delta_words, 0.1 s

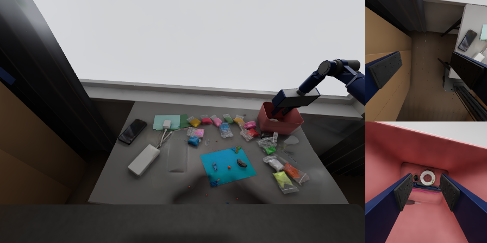R 510 564 556, 2 97 23, 100 -4 5, 46. L -596 270 413, 0 98 18, 100 0 -1, 86. Base. Head 0 49. Camera 646, 0 75 66, 100 0 0

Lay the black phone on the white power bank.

R left 3 up 69 near 17 tipaway 0 close 1 L right 0 tipaway 0 B500500500 E500499
